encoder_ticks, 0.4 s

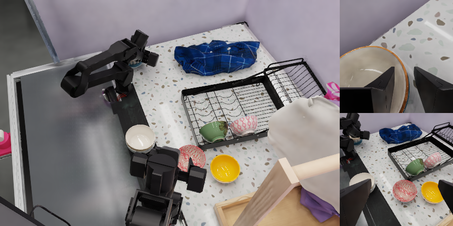R joints -8 25 84 -89 0 0, 35 -253 357, 50 70 -51, 82 -57 1, 83. L joints 76 22 11 -38 -20 -12, 135 439 66, 40 58 -71, 75 -65 -11, 23. Camera -89 -564 1065, 19 53 -83, 94 -34 0
1959,2332,2999,1034,2046,2045,83,2918,2303,2179,1621,1820,1907,23

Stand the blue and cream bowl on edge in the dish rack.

1959,2332,2999,1034,2046,2045,83,2922,2292,2152,1639,1823,1911,0
